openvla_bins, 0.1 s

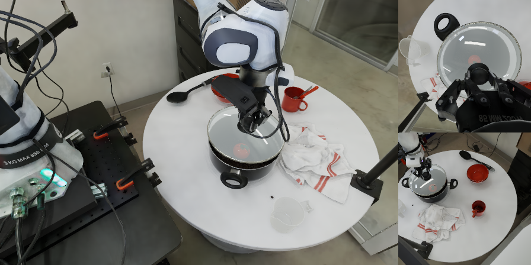R 149 -29 694, 3 67 75, -57 -61 56, 46. Camera 690, -3 -66 -75

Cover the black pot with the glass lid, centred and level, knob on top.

129 130 132 127 129 127 15
